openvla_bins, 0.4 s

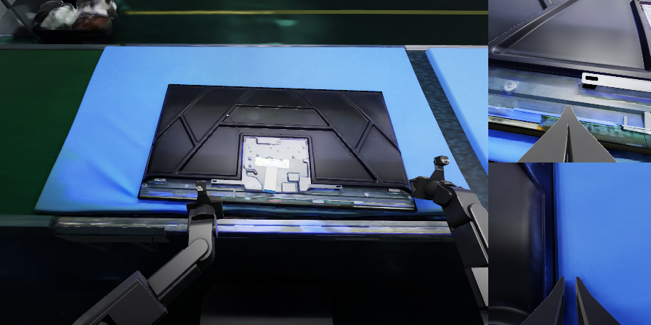R 573 69 827, -1 -16 99, 99 14 3, 12. L -119 104 794, -6 -45 89, 100 -8 3, 0. Camera 806, 0 -48 -88

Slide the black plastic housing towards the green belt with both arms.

109 128 127 127 127 127 38 108 128 128 128 128 128 0
